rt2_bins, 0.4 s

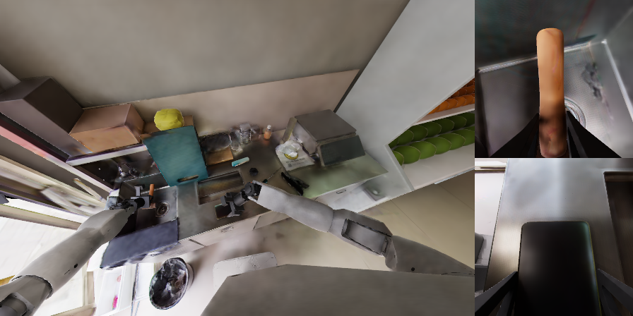R 404 75 17, -11 67 -74, 99 15 -1, 79. L 565 557 -46, 59 -7 -80, -11 -99 0, 28. Base. Head -8 52. Camera 167 52 778, 60 -9 -79, -15 -99 0

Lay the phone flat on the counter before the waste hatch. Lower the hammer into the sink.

0 129 129 127 129 127 128 145 130 130 80 130 144 134 255 128 128 128 128 128
